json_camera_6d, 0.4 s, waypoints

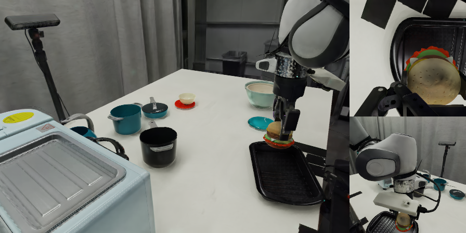R 300 44 653, 5 90 44, -14 44 -89, 65. Camera 445, -3 -89 -45
{"arm": {"position": [0.300, 0.044, 0.653], "rotation": [0.989, 0.019, -0.145, -0.138, 0.444, -0.886], "gripper": 0.065}}

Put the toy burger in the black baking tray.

{"arm": {"position": [0.300, 0.047, 0.633], "rotation": [0.988, 0.041, -0.147, -0.149, 0.456, -0.877], "gripper": 0.026}}
